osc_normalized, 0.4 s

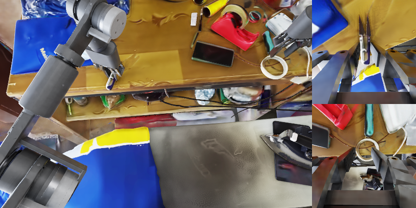R 684 -333 80, 6 0 -100, -1 -100 0, 40. L 661 217 17, 6 -2 -100, -37 -93 0, 24. Camera 311 96 685, 34 -3 -94, -5 -100 1

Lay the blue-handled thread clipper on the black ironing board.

[0.000, 0.000, 0.000, 0.000, 0.000, 0.000, -0.10, 0.003, -0.012, 0.232, 0.004, 0.003, 0.002, 1.00]
